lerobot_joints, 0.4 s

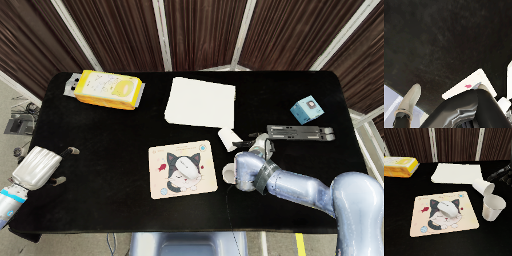R joints 70 -88 27 -79 46 73 -18, 482 -203 93, 56 59 -59, 47 -81 -35, 83, tips -22 77 134, -33 145 142, -31 77 86, -48 80 77, -59 83 58. L joints -37 -56 27 -89 83 89 0, 352 377 197, 13 -35 -93, 87 -41 27, 81, tips 11 82 130, 26 152 141, 27 84 83, 38 88 64, 54 84 56. Camera 223 -20 854, 37 2 -93, 2 -100 -1
{"right_j1.pos": 70.3, "right_j2.pos": -88.1, "right_j3.pos": 26.8, "right_j4.pos": -79.5, "right_j5.pos": 46.0, "right_j6.pos": 73.5, "right_j7.pos": -17.5, "right_grip.pos": 84, "right_thumb_x.pos": -21.5, "right_thumb_y.pos": 77.0, "right_thumb_z.pos": 134.1, "right_index_x.pos": -33.2, "right_index_y.pos": 144.7, "right_index_z.pos": 141.7, "right_middle_x.pos": -30.8, "right_middle_y.pos": 77.5, "right_middle_z.pos": 86.2, "right_ring_x.pos": -47.6, "right_ring_y.pos": 79.6, "right_ring_z.pos": 77.4, "right_little_x.pos": -58.7, "right_little_y.pos": 82.6, "right_little_z.pos": 57.5, "left_j1.pos": -37.0, "left_j2.pos": -56.3, "left_j3.pos": 27.4, "left_j4.pos": -88.6, "left_j5.pos": 83.4, "left_j6.pos": 88.8, "left_j7.pos": 0.0, "left_grip.pos": 80, "left_thumb_x.pos": 10.9, "left_thumb_y.pos": 81.5, "left_thumb_z.pos": 130.0, "left_index_x.pos": 26.2, "left_index_y.pos": 152.0, "left_index_z.pos": 141.3, "left_middle_x.pos": 27.1, "left_middle_y.pos": 83.6, "left_middle_z.pos": 82.7, "left_ring_x.pos": 37.8, "left_ring_y.pos": 87.7, "left_ring_z.pos": 63.6, "left_little_x.pos": 54.5, "left_little_y.pos": 83.7, "left_little_z.pos": 55.6}

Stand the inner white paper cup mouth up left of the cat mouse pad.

{"right_j1.pos": 70.5, "right_j2.pos": -90.2, "right_j3.pos": 26.5, "right_j4.pos": -77.4, "right_j5.pos": 45.2, "right_j6.pos": 73.2, "right_j7.pos": -17.2, "right_grip.pos": 90, "right_thumb_x.pos": -21.4, "right_thumb_y.pos": 77.5, "right_thumb_z.pos": 133.8, "right_index_x.pos": -33.2, "right_index_y.pos": 144.2, "right_index_z.pos": 141.8, "right_middle_x.pos": -30.8, "right_middle_y.pos": 77.5, "right_middle_z.pos": 86.2, "right_ring_x.pos": -47.6, "right_ring_y.pos": 79.6, "right_ring_z.pos": 77.4, "right_little_x.pos": -58.7, "right_little_y.pos": 82.6, "right_little_z.pos": 57.5, "left_j1.pos": -36.8, "left_j2.pos": -56.5, "left_j3.pos": 27.5, "left_j4.pos": -88.2, "left_j5.pos": 83.5, "left_j6.pos": 88.9, "left_j7.pos": -0.3, "left_grip.pos": 86, "left_thumb_x.pos": 10.8, "left_thumb_y.pos": 82.2, "left_thumb_z.pos": 129.5, "left_index_x.pos": 26.3, "left_index_y.pos": 151.8, "left_index_z.pos": 141.3, "left_middle_x.pos": 27.1, "left_middle_y.pos": 83.6, "left_middle_z.pos": 82.7, "left_ring_x.pos": 37.8, "left_ring_y.pos": 87.7, "left_ring_z.pos": 63.6, "left_little_x.pos": 54.5, "left_little_y.pos": 83.7, "left_little_z.pos": 55.6}
